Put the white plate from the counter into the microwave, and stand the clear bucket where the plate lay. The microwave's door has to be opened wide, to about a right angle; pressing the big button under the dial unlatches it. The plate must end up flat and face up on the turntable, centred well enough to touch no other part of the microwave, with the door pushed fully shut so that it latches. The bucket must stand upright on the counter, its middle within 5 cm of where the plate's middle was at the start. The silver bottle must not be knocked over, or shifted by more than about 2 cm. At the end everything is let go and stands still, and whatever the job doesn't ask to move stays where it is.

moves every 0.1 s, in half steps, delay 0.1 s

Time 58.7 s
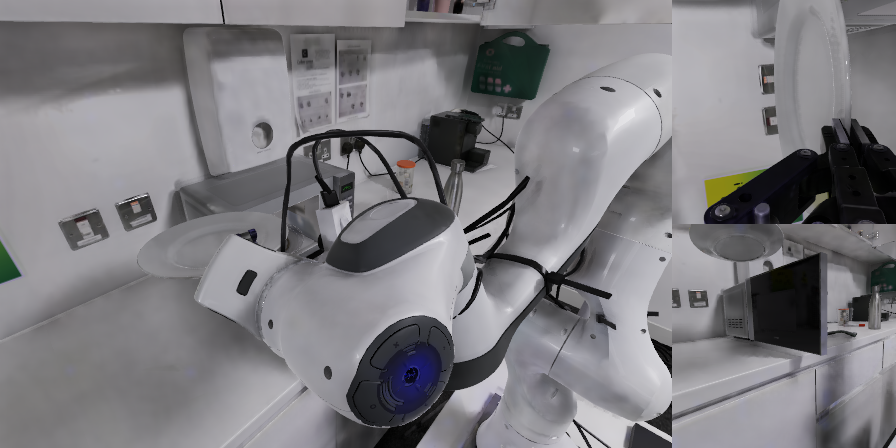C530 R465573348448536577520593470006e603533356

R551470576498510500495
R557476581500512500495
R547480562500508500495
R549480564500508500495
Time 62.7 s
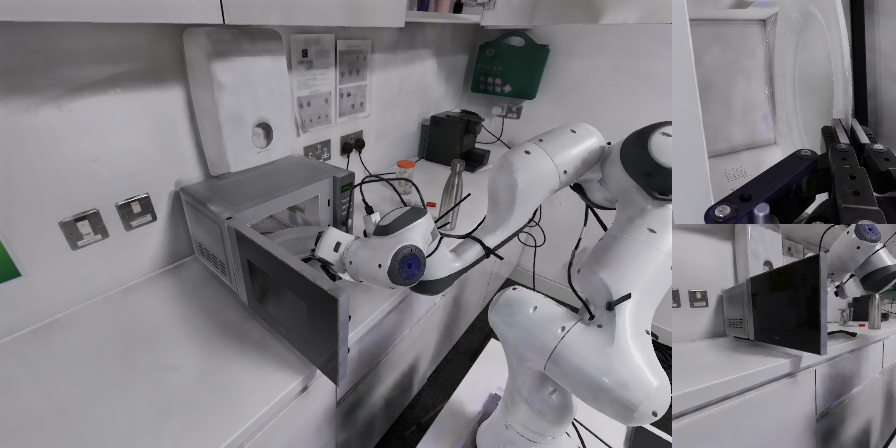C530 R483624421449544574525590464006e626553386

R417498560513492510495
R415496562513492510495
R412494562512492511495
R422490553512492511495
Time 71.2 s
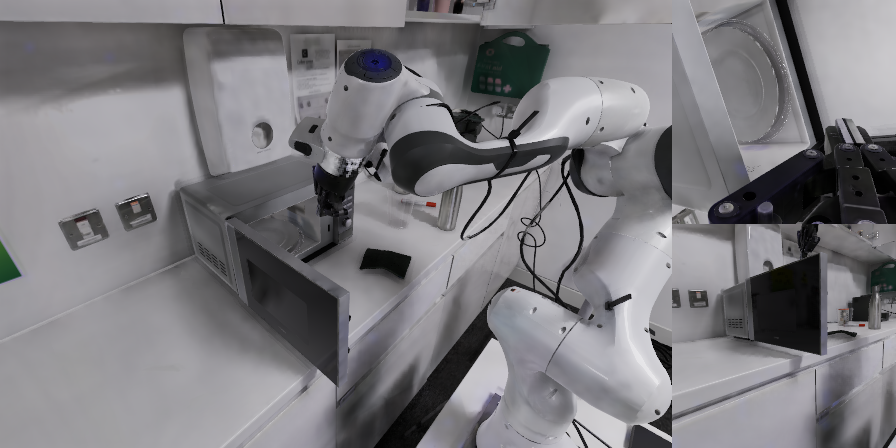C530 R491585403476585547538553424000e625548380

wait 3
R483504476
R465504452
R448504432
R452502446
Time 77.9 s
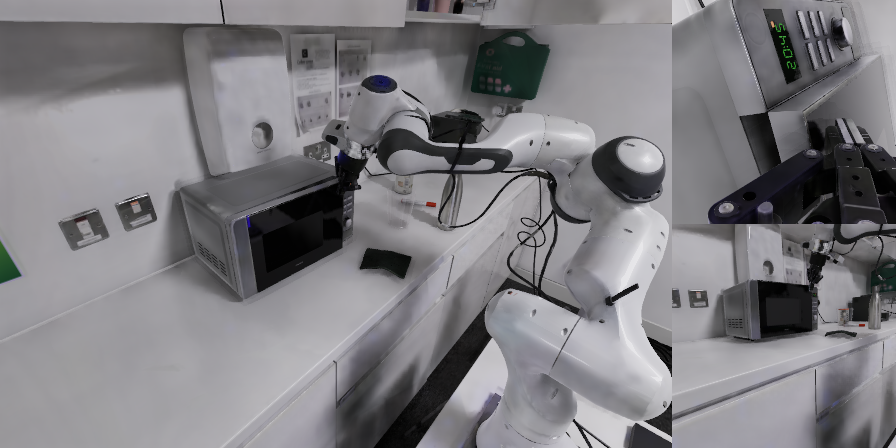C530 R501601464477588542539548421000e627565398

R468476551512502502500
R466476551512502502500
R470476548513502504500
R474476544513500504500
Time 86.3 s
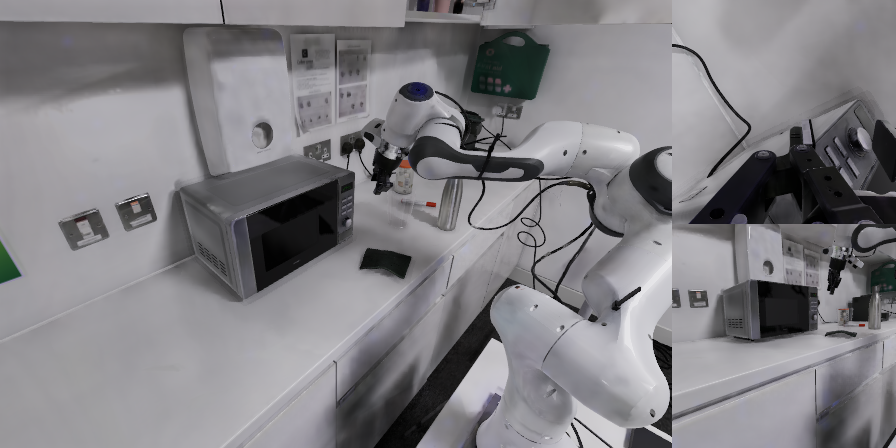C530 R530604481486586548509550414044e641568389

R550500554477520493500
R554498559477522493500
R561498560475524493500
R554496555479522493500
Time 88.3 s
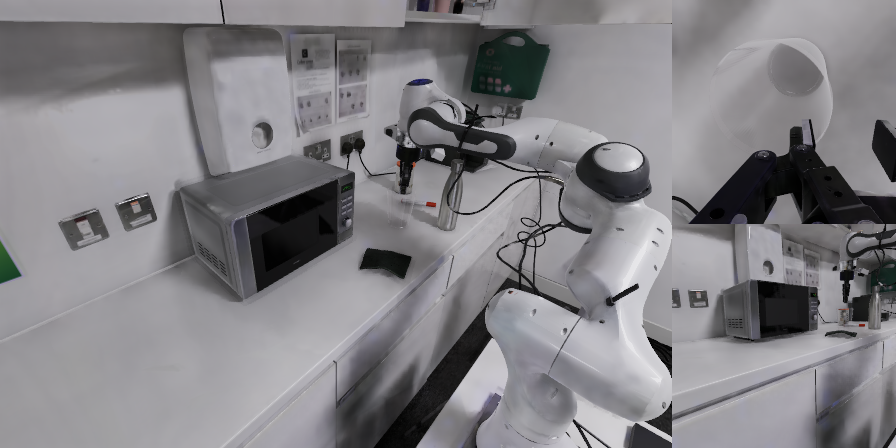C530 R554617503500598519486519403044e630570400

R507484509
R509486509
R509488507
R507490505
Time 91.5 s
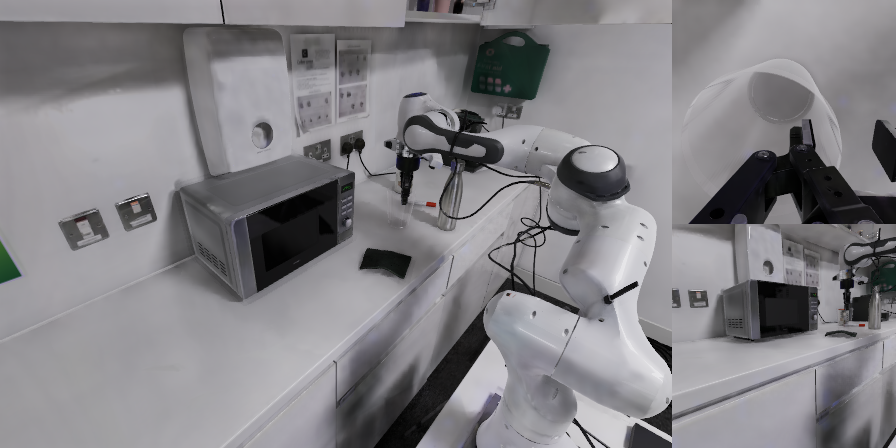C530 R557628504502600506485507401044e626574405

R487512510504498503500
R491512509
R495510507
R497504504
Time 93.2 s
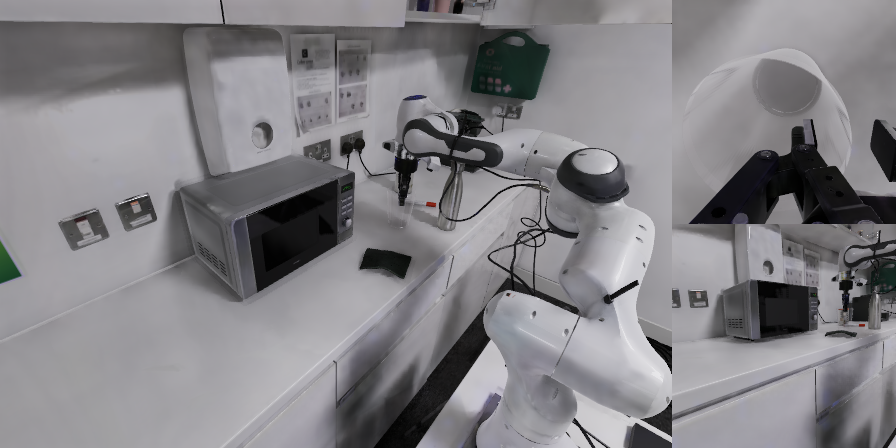C530 R555630505501600508485508401032e627575405

R502500498500500500468
R500500498500500500477
R500500498500500500486
R500500498500500500495
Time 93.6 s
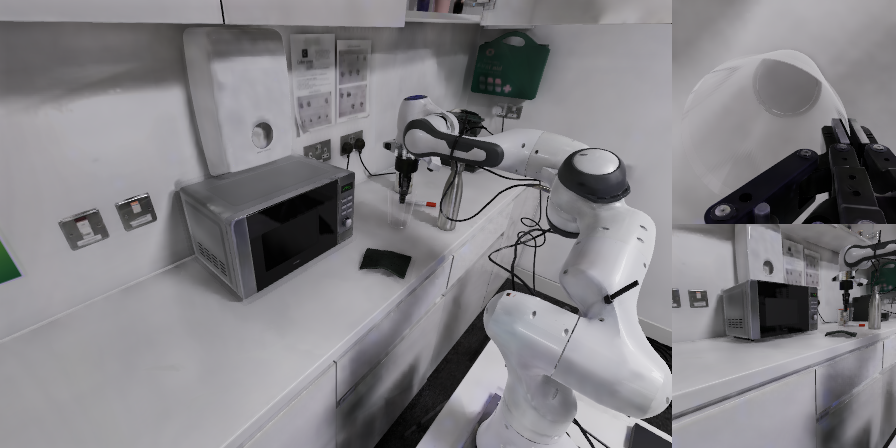C530 R556630505501600509485509401005e627575405

R500502500500500500495
R500502500500500500495
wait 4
R500478500
R500454500
R502430500
R502412502
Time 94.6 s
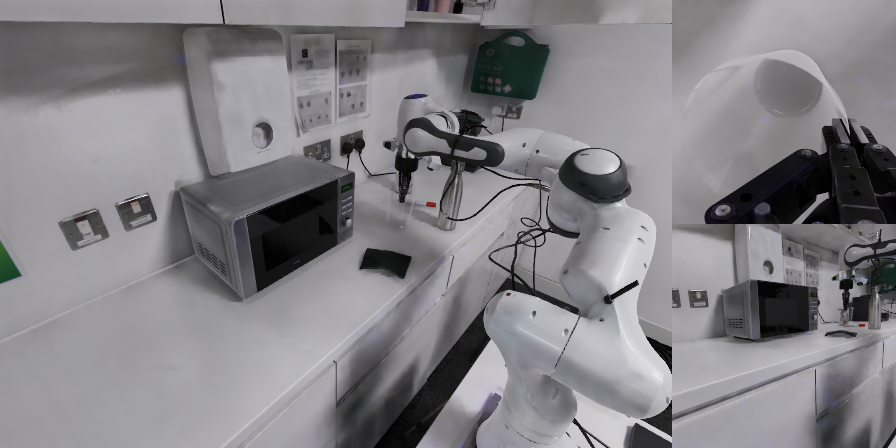C530 R555627505500600509485509401005e627575405

R504428503
R502450502
R498470500
R494480499496498499495
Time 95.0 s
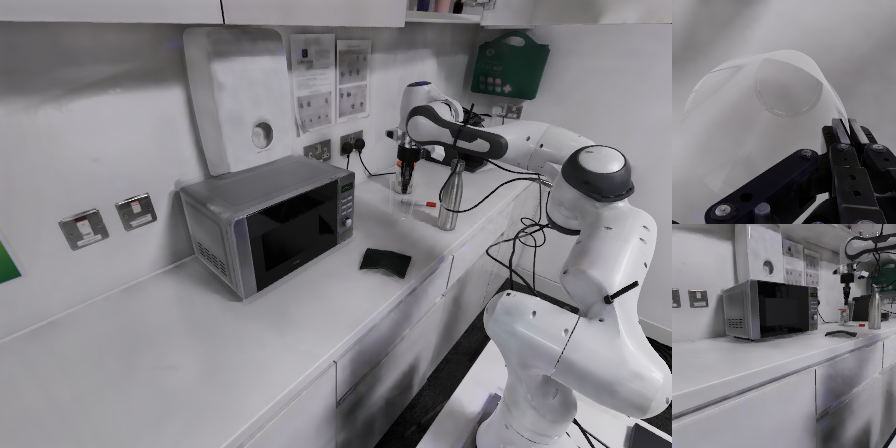C530 R557620505500599511484511402005e626573404

R494482499494498499495
R494482499494498499495
R496484503
R499488504
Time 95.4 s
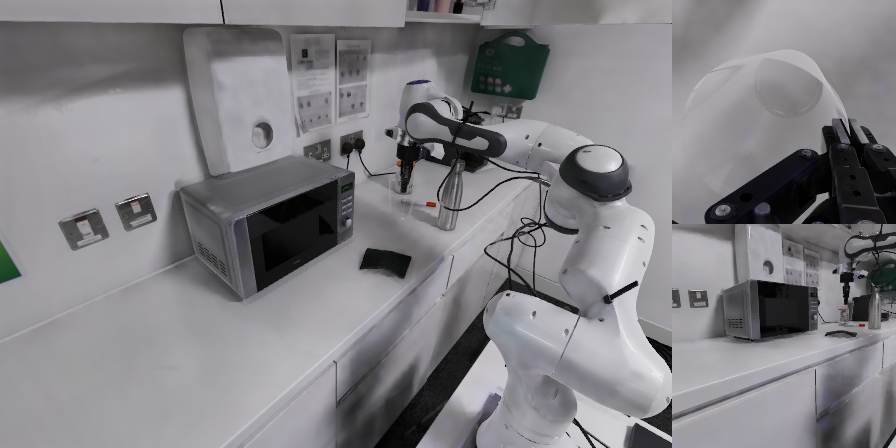C530 R555619505500600508484508402005e625573405

R503494504
R504498501
R504502499
R504504499
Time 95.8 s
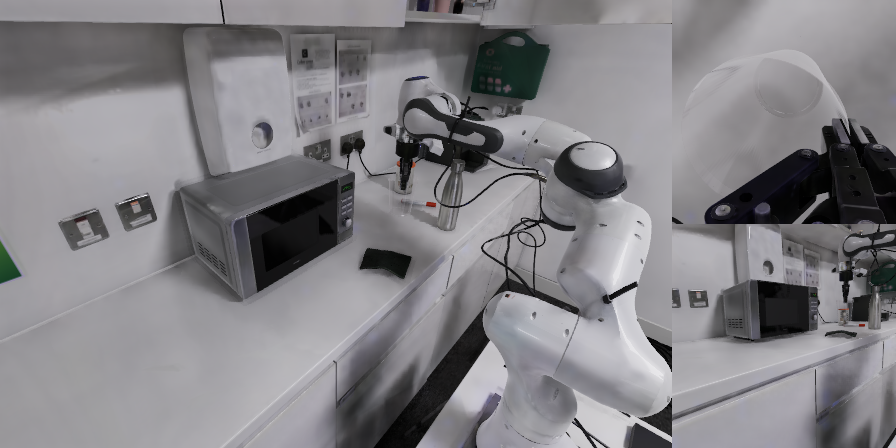C530 R556617505501600508485508401005e623571405

R502506498
R500504498
R498504498
hold
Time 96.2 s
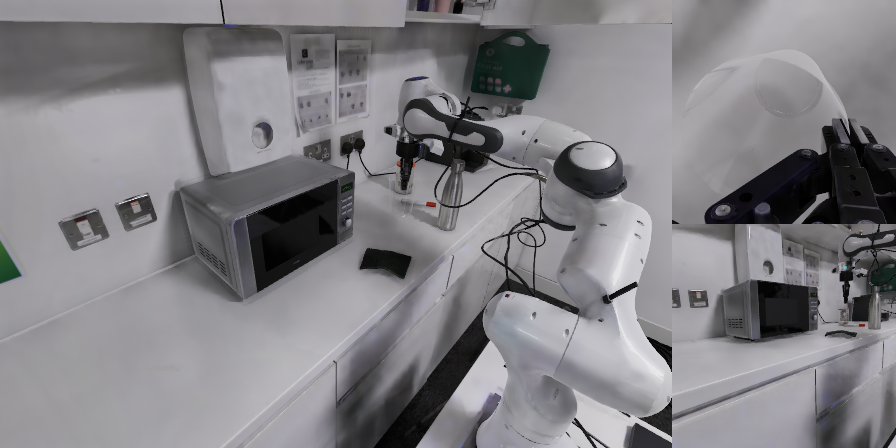C530 R556617506501600508485508401005e623571405

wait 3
R486502472
R472502443
R469500432
R467498420
R466496414
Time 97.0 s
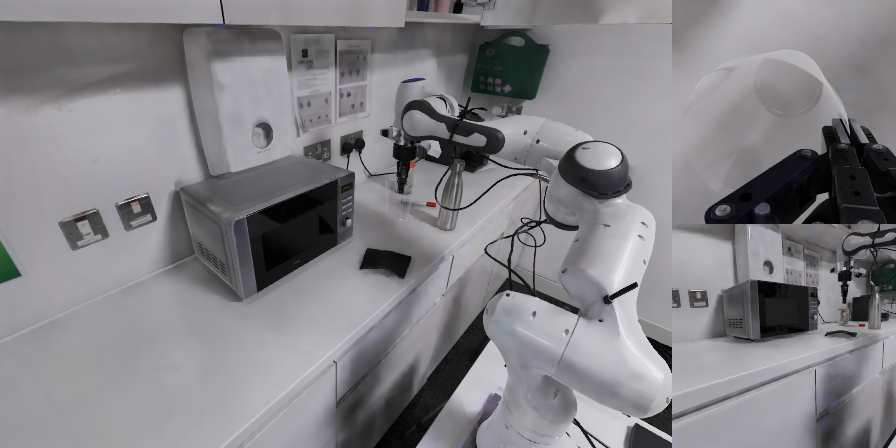C530 R551618498501600506487506401005e625570403

R471496421504504501495
R469496417506504501495
R466496416506504501495
R469496423506504501495
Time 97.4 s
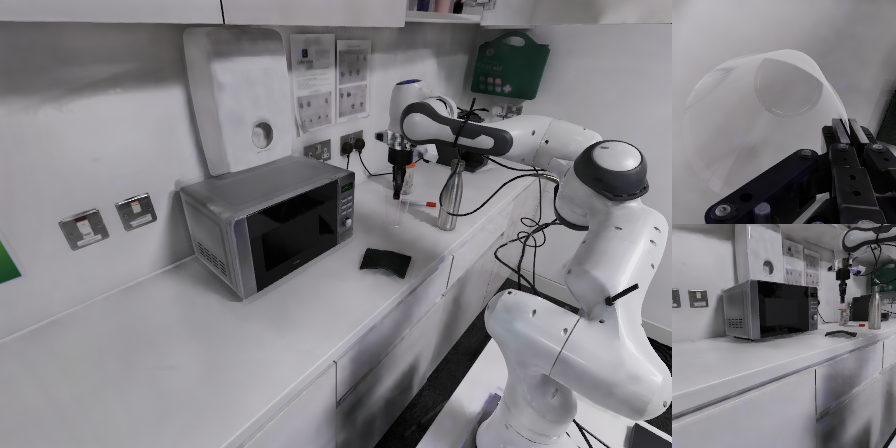C530 R546618486501600505487506401005e629569400

R467496422506504501495
R467496418506506501495
R470496425506506501495
R467494422506506501495
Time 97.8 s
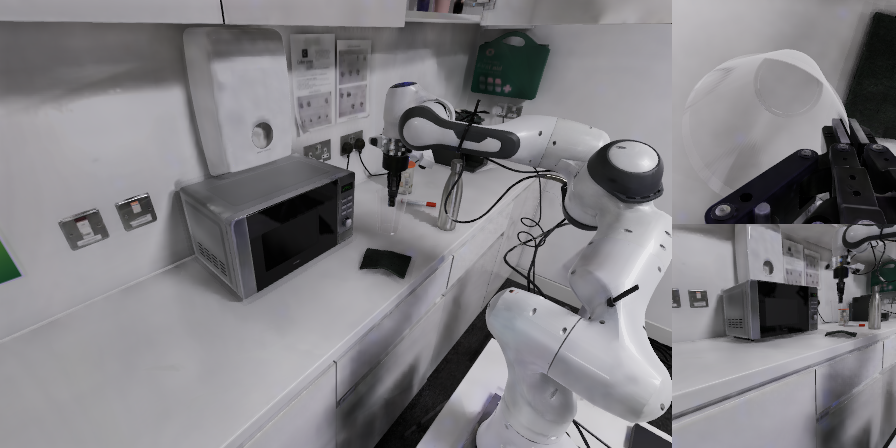C530 R540618474501600505487505401005e632568397

R467494420506504501495
R468492426508504501495
R468492424508506501495
R465492420508506501495
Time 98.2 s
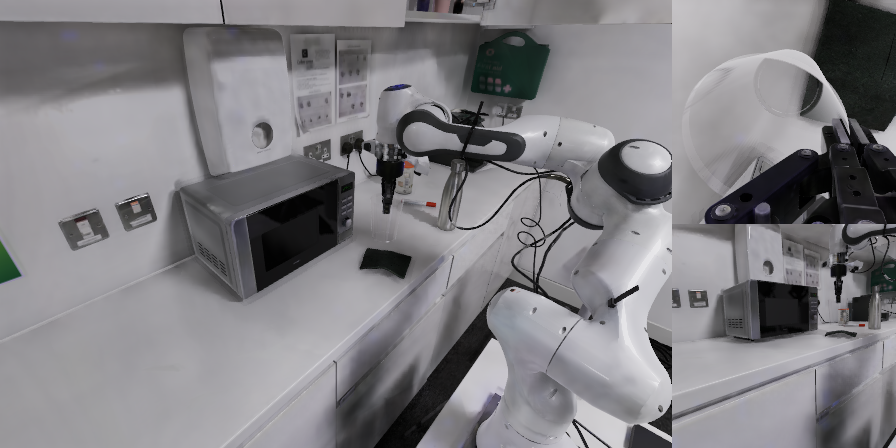C530 R535618462501600505488506401005e633566395

R468492428506506501495
R464492426506506501495
R460492425506506501495
R458492427506506503495
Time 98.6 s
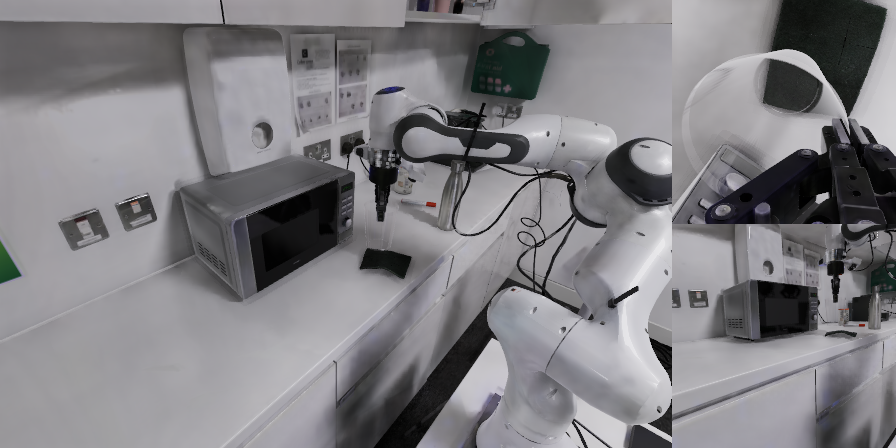C530 R529618451501600505487505401005e634565393

R452492426506506503495
R446492427506504501495
R441492425506504501495
R455492448506504501495
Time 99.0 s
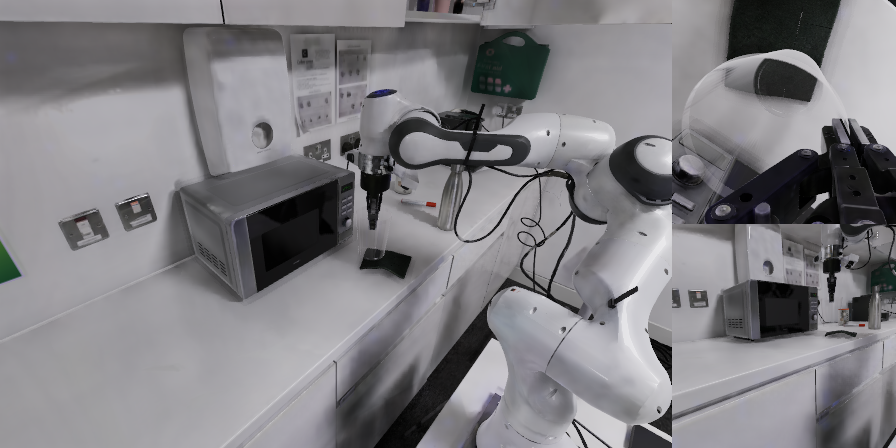C530 R522618439501600505487505401005e632563393

R450492446506506501495
R448492442506506503495
R439490434506506503495e470482502
R451490448506504501495e476486501
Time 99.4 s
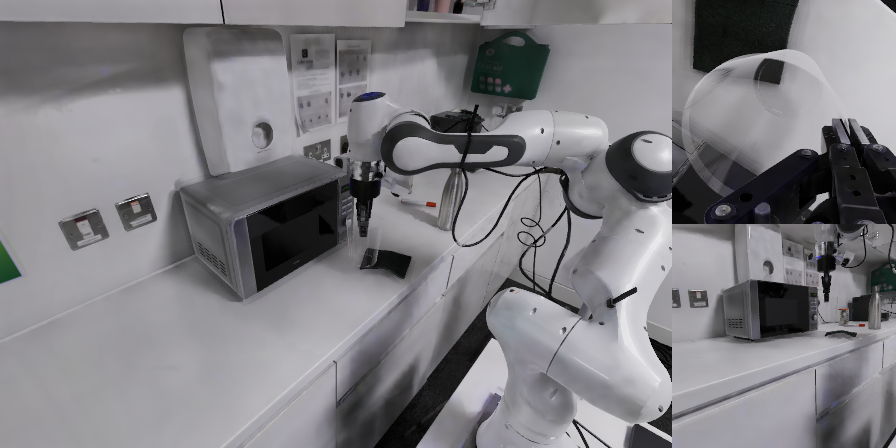C530 R515618430501600506487506401005e629561393

R448492444506504501495
R446492441504504501495
R440490431504506503495
R453490448504506503495
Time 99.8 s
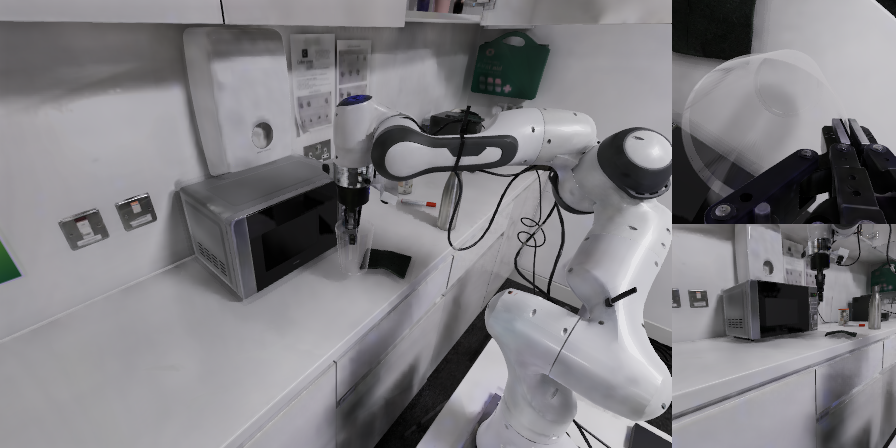C530 R508618421502600506487506401005e624559394

R450490446506506503495
R446490443506504503495
R438492432504504503495
R450492446504504501495
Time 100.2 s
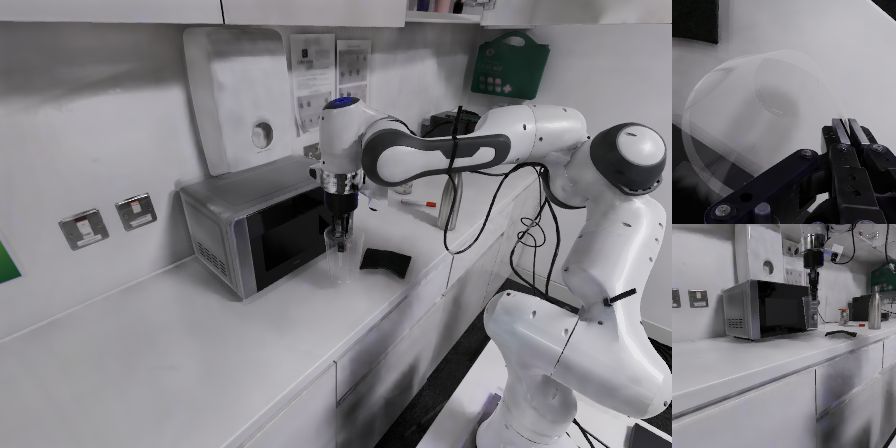C530 R501617412501600506487506401005e619557394

R448492444506506501495
R446490443504506501495
R437490434504506503495
R449490450504504503495
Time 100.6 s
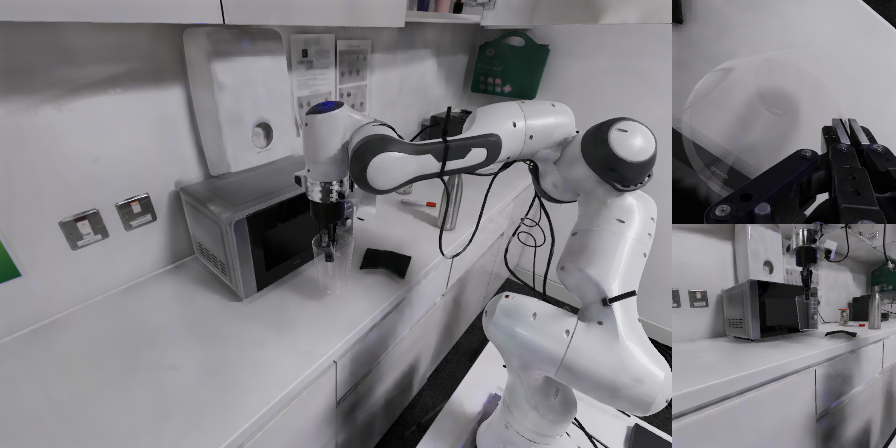C530 R494617403501600506487506401005e613554394

R447496451504504501495
R447502455504506501495
R448504457504506501495
R458518471504506501495
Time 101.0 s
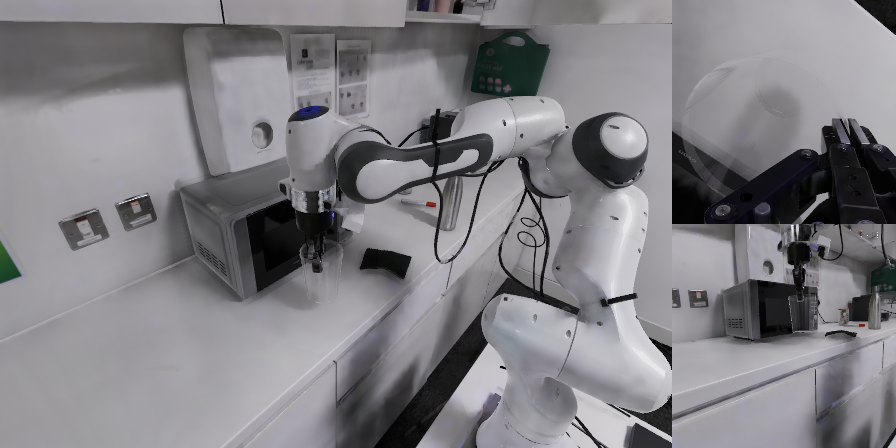C530 R487618394502600507488507401005e607551393

R470526486504506501495
R479530495503506504495
R486530498503506504495
R490526497
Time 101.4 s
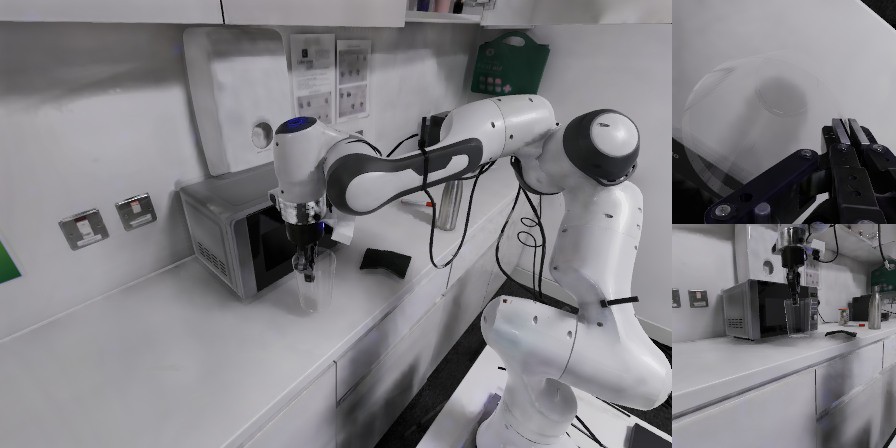C530 R485622392502600508487508401005e603550392

R490522497
R490520497
R490520497
R490522499504502503495
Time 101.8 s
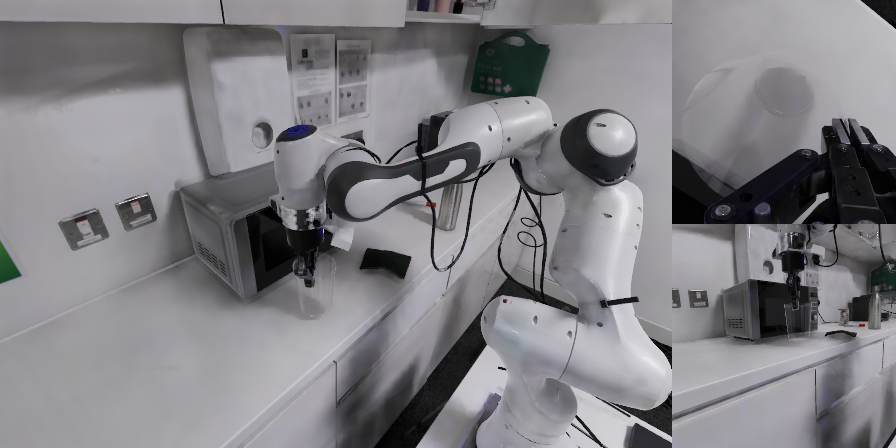C530 R485625392502600506486507401005e603550392

R488520500504502503495
R488514502504502503495
R488508502505502505495
R488502502507502505495
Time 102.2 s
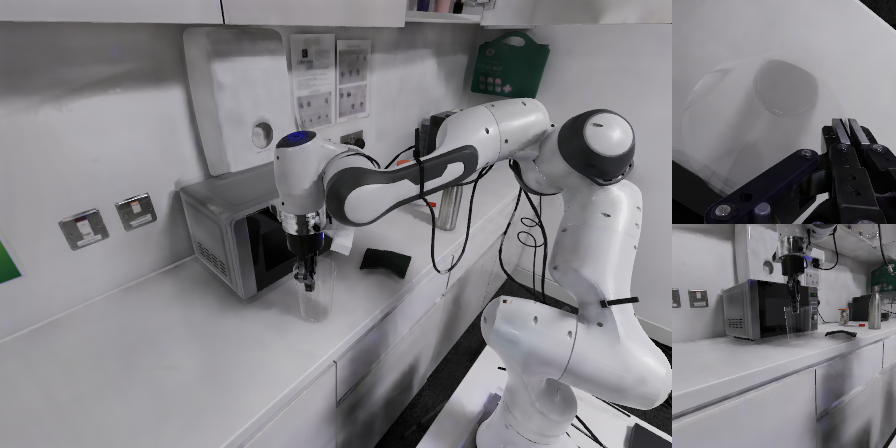C530 R485628392503600506486506401005e603550392

R488502502507502505495
R490502501507502505495
R490502501507502505495
R492500503506502503495
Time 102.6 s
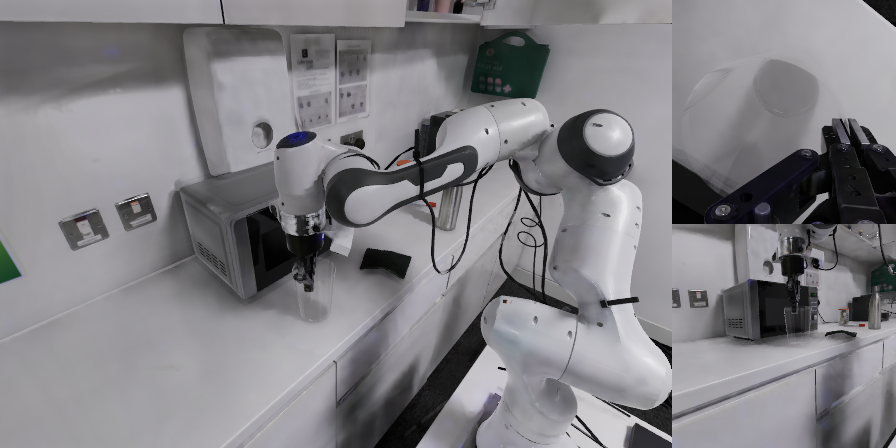C530 R484628392502600506486507401005e603550392

R494500503
hold
hold
hold
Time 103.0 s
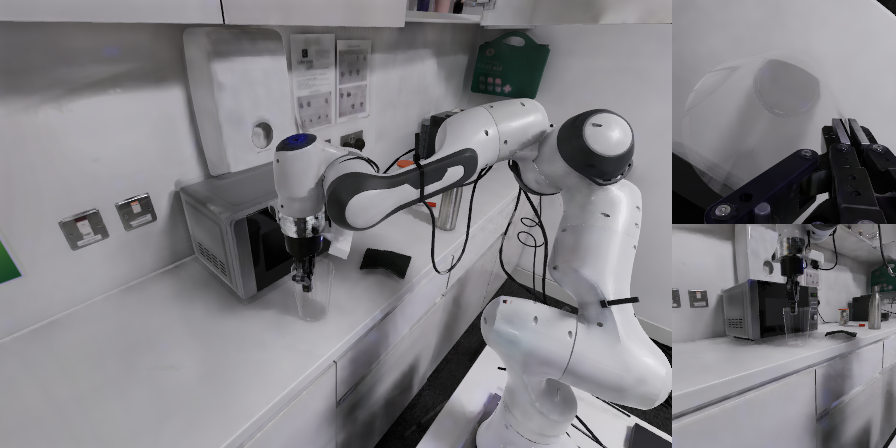C530 R483628392501600508485508402005e602550392

hold
hold
R502498500500500500539
R502498500500500500539
R502498500500500500538
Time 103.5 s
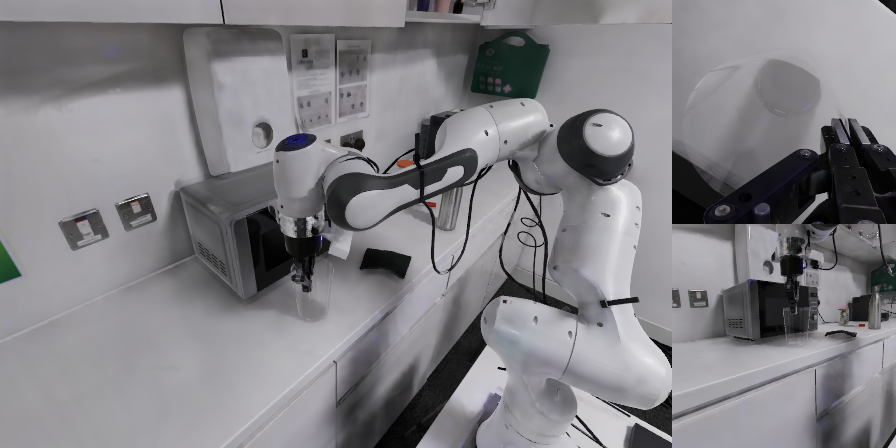C530 R483628392501600509485509402015e602550392

R502500500500500500529
R502500502500500500520
R502500502500500500511
hold
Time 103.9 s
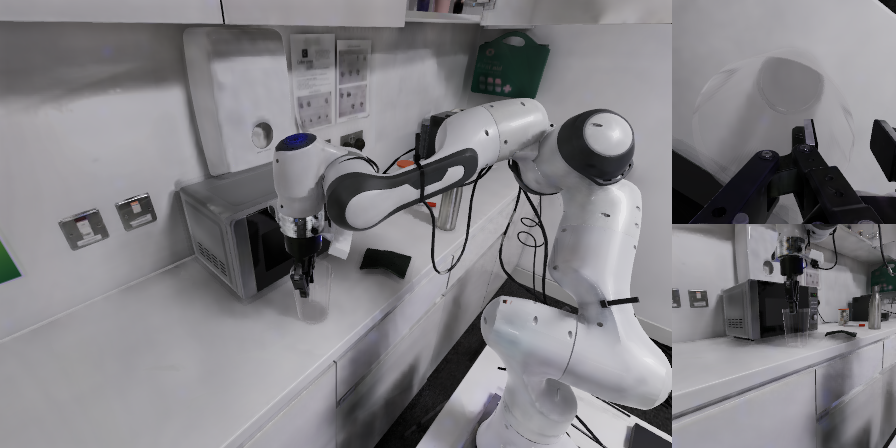C530 R483628392501600509485509402044e602550392

hold
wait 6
R501472496
R501446494
R510414487498500498540
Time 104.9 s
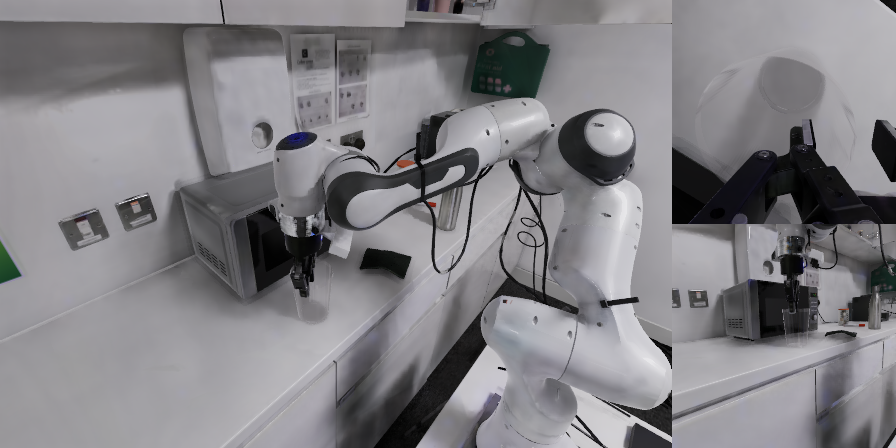C530 R483626392500600510485510402044e603550392

R520394481498500498540
R536378469494500497540
R549372459492500497533
R542408466492500497524
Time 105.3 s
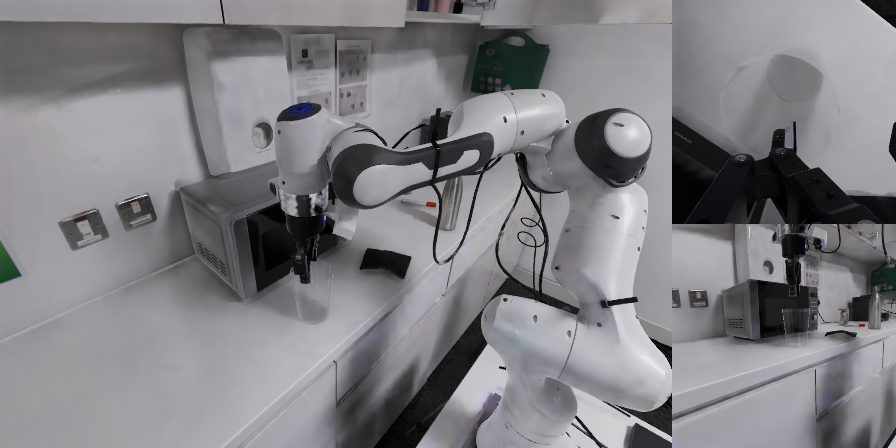C530 R486610389500599512485512402073e606549390

R527446478492500497515
R515480488492500497506
R509494491489500495500
R509496491489500495500
